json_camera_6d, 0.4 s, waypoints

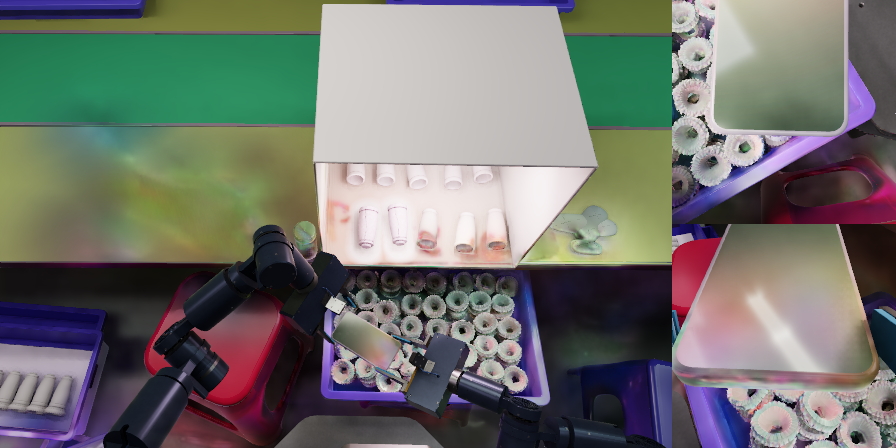R 122 297 1117, -78 -18 60, 49 -78 40, 80. L 11 221 1113, 44 62 64, -52 76 -38, 92. Camera 1158, -1 -46 -89
{"right": {"position": [0.122, 0.297, 1.117], "rotation": [-0.394, -0.605, -0.692, 0.489, -0.775, 0.399], "gripper": 0.080}, "left": {"position": [0.011, 0.221, 1.113], "rotation": [0.729, 0.164, -0.664, -0.520, 0.764, -0.383], "gripper": 0.092}}

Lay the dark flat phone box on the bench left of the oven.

{"right": {"position": [0.122, 0.297, 1.117], "rotation": [-0.394, -0.605, -0.692, 0.490, -0.775, 0.399], "gripper": 0.039}, "left": {"position": [0.030, 0.244, 1.141], "rotation": [0.717, 0.171, -0.675, -0.535, 0.756, -0.377], "gripper": 0.092}}
